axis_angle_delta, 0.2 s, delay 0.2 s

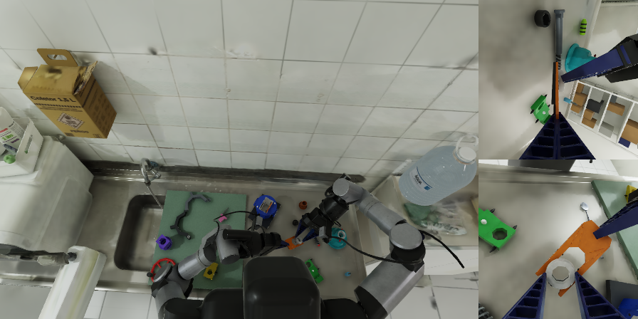R 284 -191 76, -51 57 -64, 39 82 42, 35. L 257 -129 102, 11 -83 -55, 21 -52 83, 3. Camera 58 50 1170, 48 0 -88, -2 -100 -1

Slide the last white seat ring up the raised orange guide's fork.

right position: -0.9 1.9 1.5; rotation: 0.82 -0.13 0.56 0.4; gripper: 0.0
left gripper: 0.0
